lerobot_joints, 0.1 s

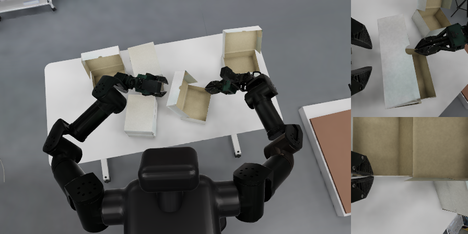R joints -40 -43 44 -68 -17 10 60, 537 -207 50, 21 69 -69, 96 -29 0, 2. L joints -52 37 -57 -101 -4 22 -61, 509 2 168, 17 -61 -77, -87 27 -41, 34. Camera 4 -26 1320, 30 -1 -95, -7 -100 -1
{"right_j1.pos": -39.7, "right_j2.pos": -43.1, "right_j3.pos": 43.6, "right_j4.pos": -68.1, "right_j5.pos": -17.1, "right_j6.pos": 10.3, "right_j7.pos": 59.9, "right_grip.pos": 2, "left_j1.pos": -52.4, "left_j2.pos": 37.4, "left_j3.pos": -57.1, "left_j4.pos": -100.9, "left_j5.pos": -4.3, "left_j6.pos": 21.7, "left_j7.pos": -60.7, "left_grip.pos": 35}

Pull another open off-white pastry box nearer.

{"right_j1.pos": -39.7, "right_j2.pos": -43.1, "right_j3.pos": 43.6, "right_j4.pos": -68.1, "right_j5.pos": -17.1, "right_j6.pos": 10.4, "right_j7.pos": 59.9, "right_grip.pos": 0, "left_j1.pos": -51.9, "left_j2.pos": 35.0, "left_j3.pos": -58.5, "left_j4.pos": -101.6, "left_j5.pos": -5.5, "left_j6.pos": 24.5, "left_j7.pos": -59.8, "left_grip.pos": 35}
